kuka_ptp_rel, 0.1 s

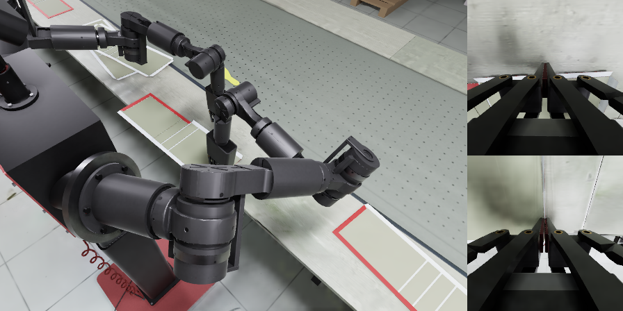R joints -39 59 43 -115 66 97 88, 289 -149 18, 0 10 -100, 1 -100 -10, 2. L joints 4 94 -18 -55 -79 86 -79, 427 -8 20, 0 0 -100, -1 -100 0, 0. Camera -74 -587 893, 42 43 -80, 71 -70 0

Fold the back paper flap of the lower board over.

R: GRIP(0.0)
L: PTP_REL {A1 -0.09, A2 -0.15, A3 -0.10, A4 -0.43, A5 -0.03, A6 0.21, A7 -0.28}
